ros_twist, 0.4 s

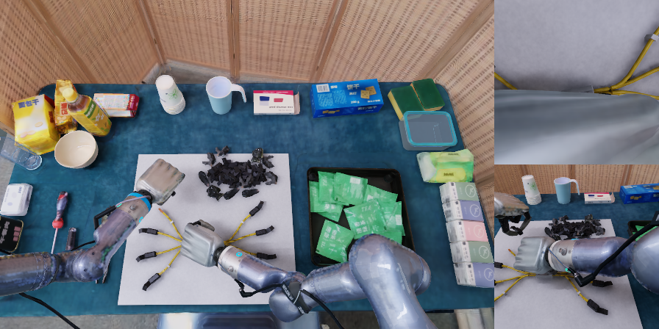R 317 84 27, 1 1 -100, 18 98 1, 11, tips -21 94 111, -38 110 135, -48 81 99, -53 75 77, -67 75 62. L 448 185 63, -1 1 -100, 85 -53 -1, 14, tips -2 92 115, 16 108 143, 21 86 90, 34 80 75, 51 84 68. Camera 222 -29 840, 37 1 -93, 1 -100 0

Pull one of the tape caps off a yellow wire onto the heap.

right_twist: {linear: {x: 0.000, y: 0.000, z: 0.000}, angular: {x: 0.00, y: 0.00, z: 0.00}}
right_gripper: {position: 0.009}
right_thumb: {thumb_x: 0.000, thumb_y: 0.000, thumb_z: 0.000}
right_index: {index_x: 0.000, index_y: 0.000, index_z: 0.000}
right_middle: {middle_x: 0.000, middle_y: 0.000, middle_z: 0.000}
right_ring: {ring_x: 0.000, ring_y: 0.000, ring_z: 0.000}
right_little: {little_x: 0.000, little_y: 0.000, little_z: 0.000}
left_twist: {linear: {x: 0.032, y: -0.116, z: 0.002}, angular: {x: -0.01, y: -0.01, z: 0.01}}
left_gripper: {position: 0.004}
left_thumb: {thumb_x: 0.000, thumb_y: 0.000, thumb_z: 0.000}
left_index: {index_x: 0.000, index_y: 0.000, index_z: 0.000}
left_middle: {middle_x: 0.000, middle_y: 0.000, middle_z: 0.000}
left_ring: {ring_x: 0.000, ring_y: 0.000, ring_z: 0.000}
left_little: {little_x: 0.000, little_y: 0.000, little_z: 0.000}
